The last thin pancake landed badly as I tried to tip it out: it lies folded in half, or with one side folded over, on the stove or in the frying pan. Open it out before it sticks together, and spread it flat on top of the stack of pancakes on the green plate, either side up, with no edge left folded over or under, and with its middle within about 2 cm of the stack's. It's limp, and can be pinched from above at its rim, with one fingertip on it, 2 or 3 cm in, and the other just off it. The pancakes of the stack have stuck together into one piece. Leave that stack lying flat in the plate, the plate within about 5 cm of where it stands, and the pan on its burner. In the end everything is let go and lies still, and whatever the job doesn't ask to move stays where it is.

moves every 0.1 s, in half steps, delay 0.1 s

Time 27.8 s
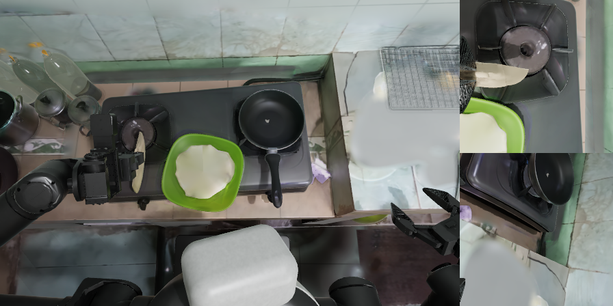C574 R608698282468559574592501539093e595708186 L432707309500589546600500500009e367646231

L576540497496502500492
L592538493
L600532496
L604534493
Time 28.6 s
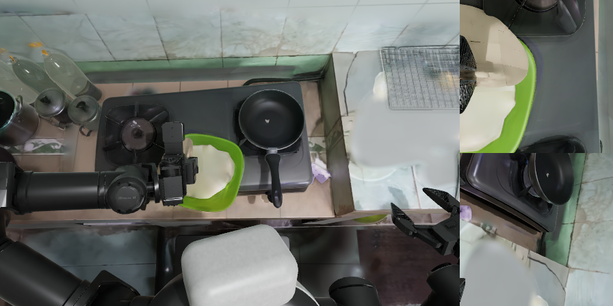C574 R608698282468559574592501539093e595708186 L469722309500589545600499501009e388637265

L580566496
L570568495499500506492
L562568494499500508492
L556566495499502508492
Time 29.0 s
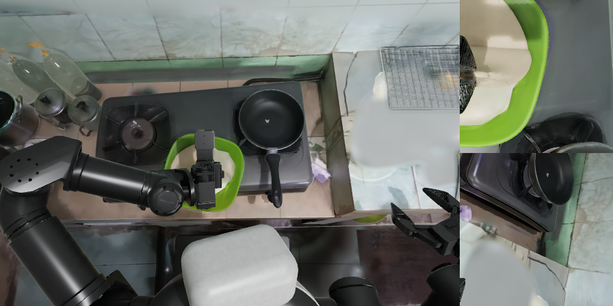C574 R608698282468559574592501539093e595708186 L483735308498589545600502500009e406641279

L552564498499502508492e591520539
L542554499499500506492e580512530
L534544500
L516524502
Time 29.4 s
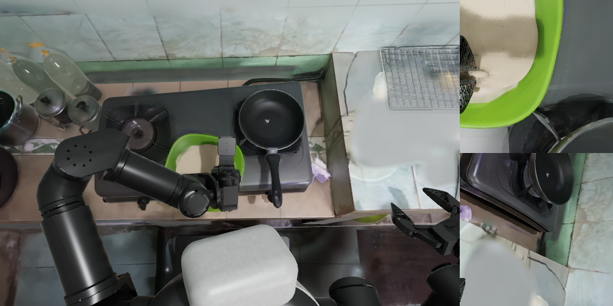C574 R608698282468559574592501539093e595708186 L492745308495589545600506500009e420645286

L506510499
L500500502
hold
hold
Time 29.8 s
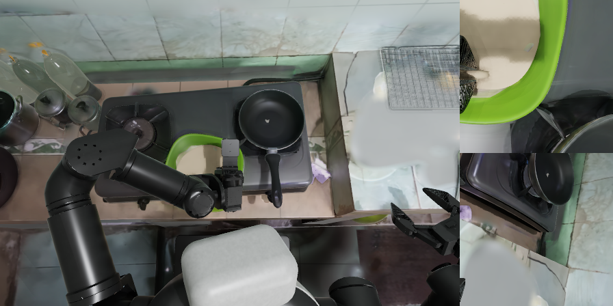C574 R608698282468559574592501539093e595708186 L492747308495589545600506500009e423646287

L500500502500500502518
L500498502500500502518
L500492502500500500516
L500488500502500500507
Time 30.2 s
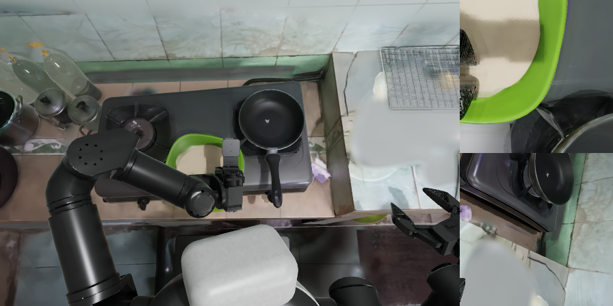C574 R608698282468559574592501539093e595708186 L492746308494589545600507500024e422645286

L496458497500502498512
L491430491498504496510e468442484
L469404498497506488521e419424462
L452396500494510485516
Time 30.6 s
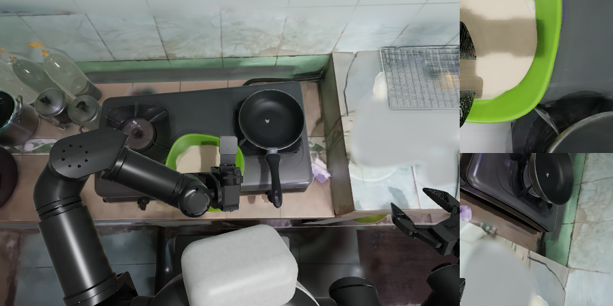C574 R608698282468559574592501539093e595708186 L490735306499591542600503496037e413638281

L423406510492510481524
L413414517491512477517
L401422518491510477524
L400424522491510477517
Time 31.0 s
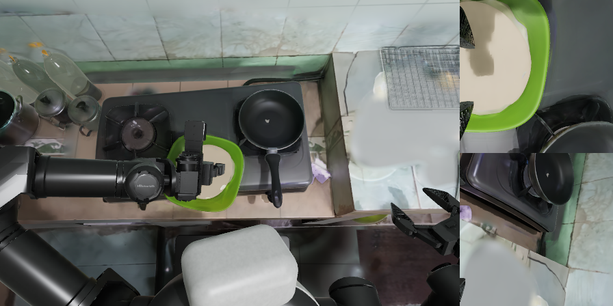C574 R608698282468559574592501539093e595708186 L474719306516593534598488485062e388631263

L400424522491510479524
L400424524491508479517
L418436522494506481518
L432448520496504484511
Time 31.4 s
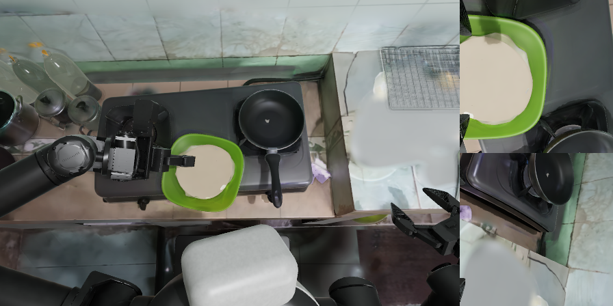C574 R608698282468559574592501539093e595708186 L456706309531592525594474478086e374634246

L465470510497502492507
L487488510
hold
hold
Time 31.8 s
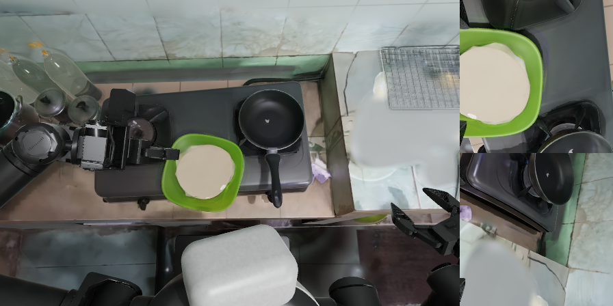C574 R608698282468559574592501539093e595708186 L452702310535591523593470478092e372636242

hold
hold
hold
hold
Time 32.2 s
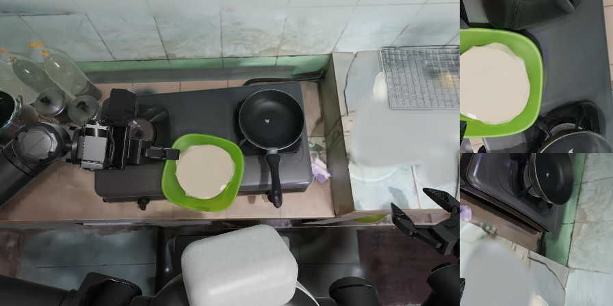C574 R608698282468559574592501539093e595708186 L452702310535591523593470478092e372636242

hold
hold
hold
hold
